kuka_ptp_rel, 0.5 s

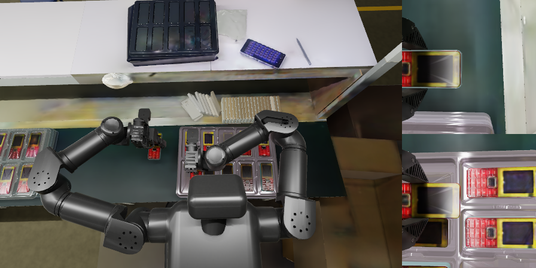R joints -91 -16 99 -131 -172 -31 -83, 232 53 118, 0 0 -100, -4 -100 0, 55. L joints -118 71 -122 -118 167 45 71, 350 253 116, -1 -1 -100, -4 -100 1, 60. Camera 29 32 1144, 35 -1 -94, -3 -100 -1

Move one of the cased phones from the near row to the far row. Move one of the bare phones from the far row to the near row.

R: PTP_REL {A1 2.26, A2 4.33, A3 0.12, A4 1.08, A5 2.24, A6 -3.46, A7 -1.34}
R: GRIP(43.6)
L: PTP_REL {A1 0.02, A2 -0.43, A3 0.05, A4 2.78, A5 -0.44, A6 2.35, A7 -0.88}
L: GRIP(43.4)
